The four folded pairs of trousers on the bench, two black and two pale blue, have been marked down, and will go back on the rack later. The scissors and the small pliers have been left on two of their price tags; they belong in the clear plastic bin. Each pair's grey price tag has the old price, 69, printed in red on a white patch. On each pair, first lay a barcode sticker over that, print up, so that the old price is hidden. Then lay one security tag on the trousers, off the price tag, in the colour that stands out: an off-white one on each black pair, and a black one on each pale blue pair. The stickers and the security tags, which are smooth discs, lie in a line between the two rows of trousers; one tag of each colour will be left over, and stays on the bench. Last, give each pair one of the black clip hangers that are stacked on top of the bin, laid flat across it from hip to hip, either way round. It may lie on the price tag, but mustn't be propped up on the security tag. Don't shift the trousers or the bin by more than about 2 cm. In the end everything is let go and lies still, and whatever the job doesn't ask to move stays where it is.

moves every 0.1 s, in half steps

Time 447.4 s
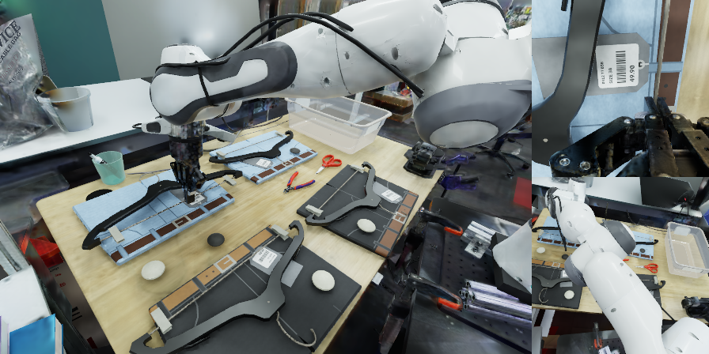C534 R464609380499599485571490430005e572514346

R482528500499496506496
R480528499499496506496
R480528498499498506496
R482522498499498506496
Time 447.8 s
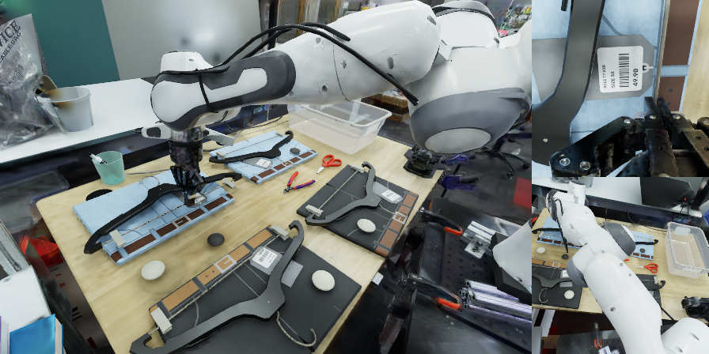C534 R464612380500599485572490431005e572517347

R484518498499498506496
R482512498498500508496
R482510498498500508496
R482508498498500508496
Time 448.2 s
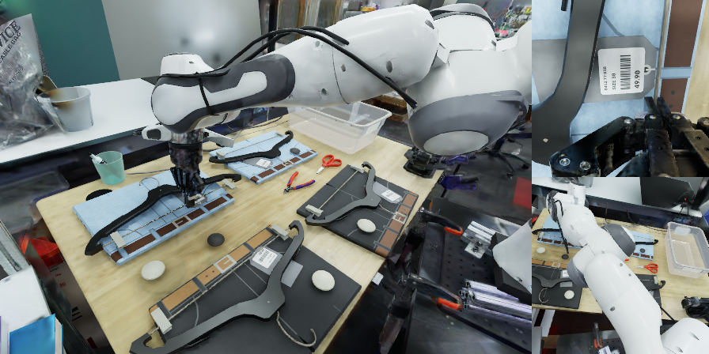C534 R463613380499599485572490431005e572518347

R484508496499500506496
R486508497497500505496
R488508497
R492504498
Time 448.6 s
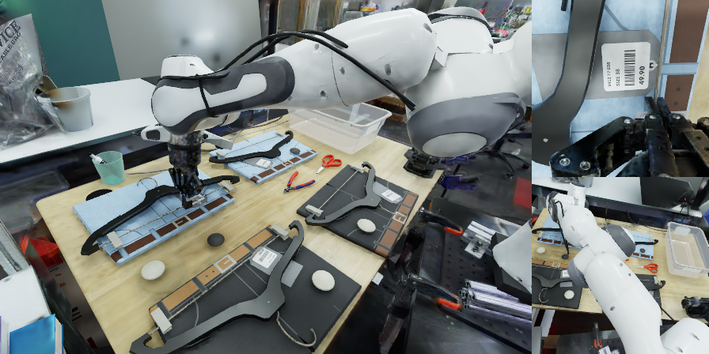C534 R462614380497599484572491431005e572518347

R496502501
hold
hold
hold
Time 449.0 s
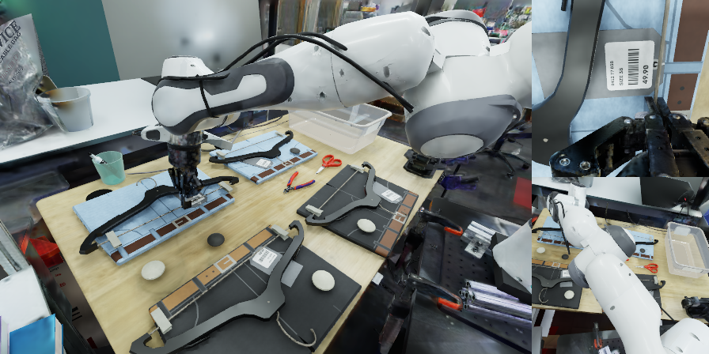C534 R461614380497599484572491431005e572519348

hold
hold
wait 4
R502500498500498500540
R502500498500500500540
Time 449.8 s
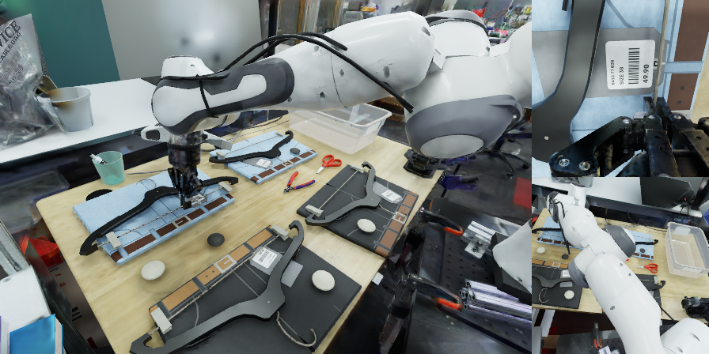C534 R461614380497599484572491431011e572519348

R502500498500500500540
R504500499500500498540
R504500501500500498540
R504500501500500498532
